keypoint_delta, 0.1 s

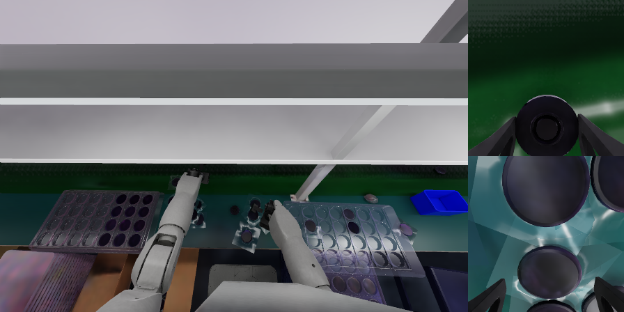R 182 978 227, -1 100 0, 44 0 90, 79. L -199 944 478, 8 90 42, 98 1 -19, 54. Base. Camera 1012, 0 83 56, 100 1 0

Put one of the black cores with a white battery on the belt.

R500500500498500496502500504 L491516510487502501509502495 B500500500
